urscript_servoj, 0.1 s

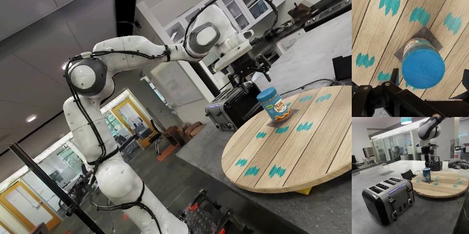R joints 8 14 -21 -105 5 118 -48, 604 -118 218, -2 -1 -100, -54 84 0, 88. Camera 112 -680 432, 27 95 -15, 72 -30 -62
servoj([0.1472, 0.2450, -0.3632, -1.8363, 0.0813, 2.0624, -0.8339])
rq_move(0)

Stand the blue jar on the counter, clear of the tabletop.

servoj([0.1345, 0.2715, -0.3612, -1.8091, 0.1045, 2.0743, -0.8619])
